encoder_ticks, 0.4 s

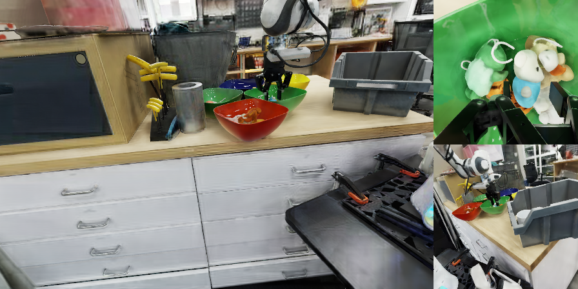R joints 3 12 3 -125 -2 137 19, 550 62 63, -2 0 -100, 21 98 -1, 49. Camera -96 574 309, 82 -33 -48, -41 -91 -8
2086,2187,2082,626,2021,3602,2263,49

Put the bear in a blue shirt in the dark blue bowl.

2085,2205,2082,612,2017,3649,2253,48
